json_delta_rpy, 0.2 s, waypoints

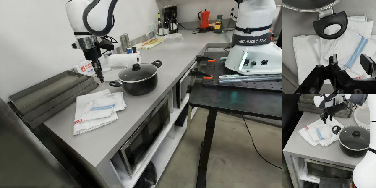R 620 268 163, 0 0 -100, -70 72 0, 46. Camera 112 721 459, 45 -70 -55, -88 -43 -17

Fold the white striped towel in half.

{"arm": {"position": {"x": 22.8, "y": -10.7, "z": -28.0}, "rotation": {"roll": 0.0, "pitch": 0.0, "yaw": 0.5}}}
